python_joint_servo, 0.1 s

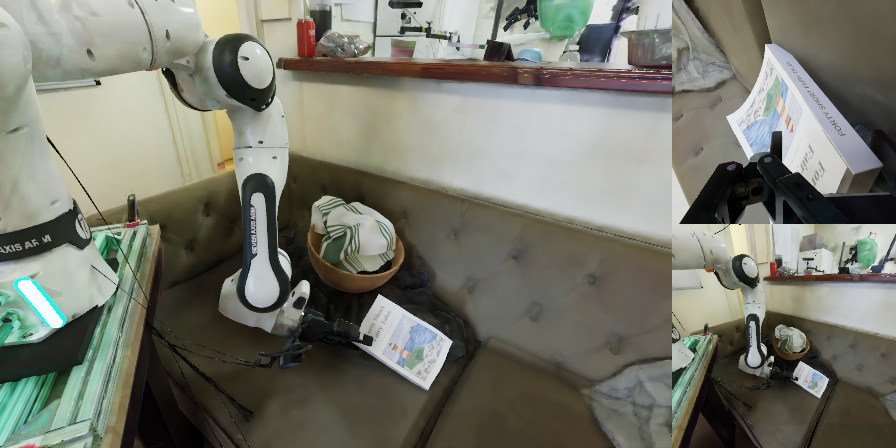R joints 35 85 -12 -109 -133 115 138, 492 -8 -234, 84 -34 -41, -16 57 -80, 67. Camera 254 -492 391, 29 82 -49, 94 -34 -1
arm.servo_j([0.612, 1.477, -0.203, -1.895, -2.328, 2.000, 2.415])
arm.gripper.move(0.067)

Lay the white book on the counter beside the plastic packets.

arm.servo_j([0.610, 1.479, -0.207, -1.889, -2.327, 2.005, 2.404])
arm.gripper.move(0.066)
